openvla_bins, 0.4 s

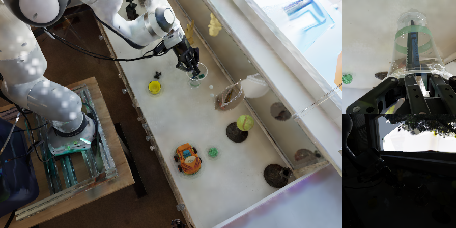R 110 -186 935, 52 70 49, 65 -69 30, 18. Camera 877, 0 -40 -91

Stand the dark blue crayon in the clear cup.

117 94 75 127 128 128 145
